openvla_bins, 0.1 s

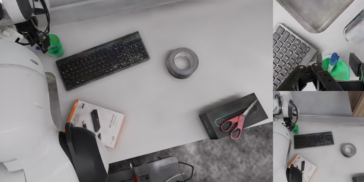R -360 -164 712, -11 43 90, -85 -50 14, 49. Camera 758, 0 -26 -97

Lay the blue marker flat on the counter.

128 129 130 128 128 128 141
